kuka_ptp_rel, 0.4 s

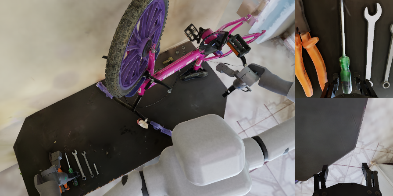R joints 97 80 -123 -115 97 62 -21, 317 -360 82, 11 -4 -99, 46 -88 9, 72. L joints -76 114 116 -97 -80 51 -9, 112 584 18, -1 0 -100, 18 -98 0, 35. Camera 36 151 1221, 31 -5 -95, -28 -96 -3

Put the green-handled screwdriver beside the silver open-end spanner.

R: GRIP(72.2)
L: PTP_REL {A1 8.99, A2 6.24, A3 -15.93, A4 -5.71, A5 0.48, A6 7.10, A7 -4.88}
L: GRIP(39.3)
